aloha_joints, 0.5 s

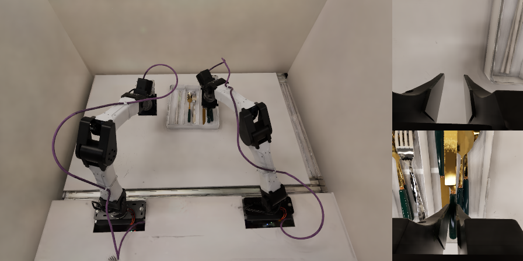R joints 27 136 118 -46 14 27, 489 -81 70, 48 -1 -88, -4 -100 -1, 11. L joints -15 107 78 -28 -8 -13, 435 206 103, 57 -1 -82, -1 -100 0, 30. Camera -186 10 954, 52 -2 -86, -3 -100 1
[-0.268, 1.867, 1.358, -0.481, -0.145, -0.220, 0.37, 0.474, 2.369, 2.052, -0.811, 0.238, 0.468, 0.14]

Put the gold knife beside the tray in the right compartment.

[-0.215, 1.805, 1.319, -0.547, -0.081, -0.145, 0.38, 0.490, 2.368, 1.960, -0.690, 0.267, 0.482, 0.00]
